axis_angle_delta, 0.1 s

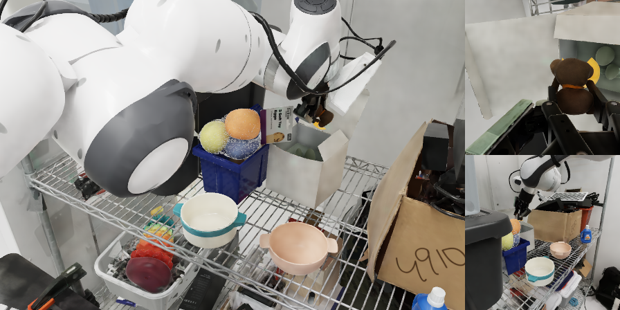R 907 -43 216, 52 15 -84, -86 11 -51, 39. Camera 84 -394 672, 68 48 -55, 58 -81 0

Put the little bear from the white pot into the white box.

position: 0.7 -1.2 -1.9; rotation: -0.62 -0.23 0.75 7.8; gripper: 0.1
